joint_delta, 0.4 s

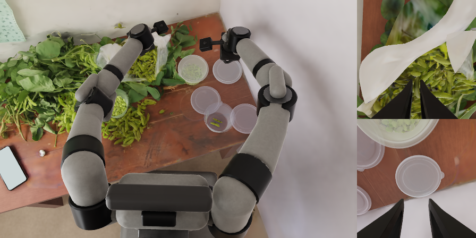R joints -70 24 -81 -54 8 19 -61, 547 -204 123, 1 -1 -100, 100 -1 1, 33. L joints -46 6 -39 -56 -21 57 -58, 592 111 86, 14 -7 -99, -83 -55 -8, 10. Camera -27 -28 1186, 29 0 -96, 3 -100 1

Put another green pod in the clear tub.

R500500500500500500500501 L475530461453522526464498
